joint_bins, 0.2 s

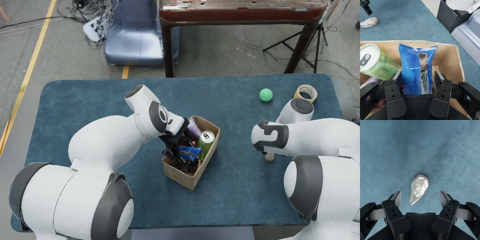R joints -9 8 -2 -146 1 154 102, 446 -340 80, 0 0 -100, -36 93 0, 70. L joints -5 4 -12 -137 -42 124 87, 399 14 158, -29 -50 -82, -87 50 0, 56. Camera -25 27 1166, 49 1 -87, 0 -100 -1

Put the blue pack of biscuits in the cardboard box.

128 128 128 128 128 128 128 209 128 131 128 128 127 131 130 168
